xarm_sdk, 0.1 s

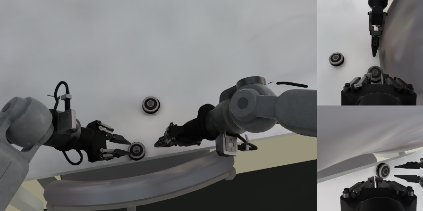R 433 -39 36, 11 60 -79, 6 79 61, 6. L 434 34 50, -6 -66 -75, -100 8 1, 25. Camera 118 17 1083, 37 -7 -93, -18 -98 0
right.set_servo_cartesian([433.1, -39.4, 36.0, 142.2, 2.6, 173.4])
right.set_gripper_position(55)
left.set_servo_cartesian([434.4, 34.1, 49.7, 179.4, -41.4, -94.0])
left.set_gripper_position(236)

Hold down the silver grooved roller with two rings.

right.set_servo_cartesian([432.2, -37.4, 36.1, 142.1, 2.4, 173.6])
right.set_gripper_position(65)
left.set_servo_cartesian([436.4, 31.9, 55.8, 179.9, -42.0, -94.4])
left.set_gripper_position(238)
